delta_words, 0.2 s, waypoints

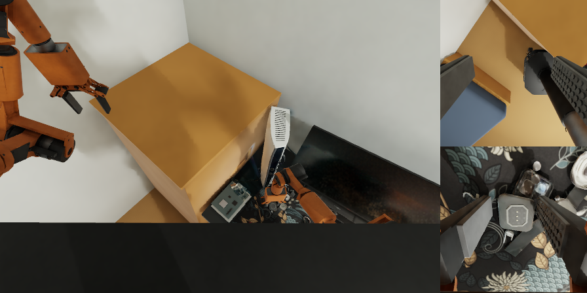R 245 1021 322, 12 99 4, 99 -12 2, 46. L -360 439 405, 1 100 -1, 100 -1 -1, 73. Base. Camera 1039, -1 84 54, 100 1 0

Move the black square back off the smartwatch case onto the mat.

R left 1 down 2 tipaway 0 close 14 L left 1 tipaway 0 B500500499
